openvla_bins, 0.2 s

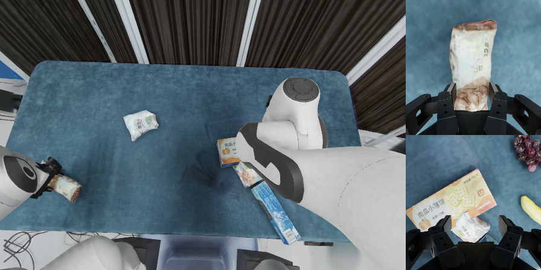R 210 25 765, 5 36 93, 94 31 -17, 70. L -522 164 818, 2 37 93, -46 83 -32, 45. Camera 868, -1 -37 -93

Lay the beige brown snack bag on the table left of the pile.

115 132 125 125 116 104 209 128 131 135 128 128 128 136
